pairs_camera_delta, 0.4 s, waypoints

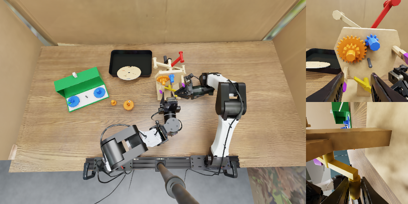R 133 -46 893, -97 16 20, 24 30 92, 15. L 70 -36 767, -8 -94 33, 100 -9 -3, 36. Camera 893, -1 -33 -94

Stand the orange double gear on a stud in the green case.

R: position x=+0 y=+0 z=+0 grip=-15 | L: position x=-16 y=-46 z=+11 rotation rx=+0.7 ry=+3.9 rz=-2.5 grip=+1
